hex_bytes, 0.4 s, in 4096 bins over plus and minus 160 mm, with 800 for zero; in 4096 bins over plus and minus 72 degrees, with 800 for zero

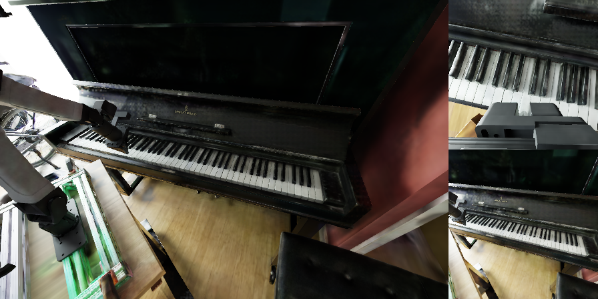R -476 513 533, 3 91 42, 100 1 -10, 0. Camera 537, -3 69 72, 100 4 0

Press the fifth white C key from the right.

805803800807802805FFF
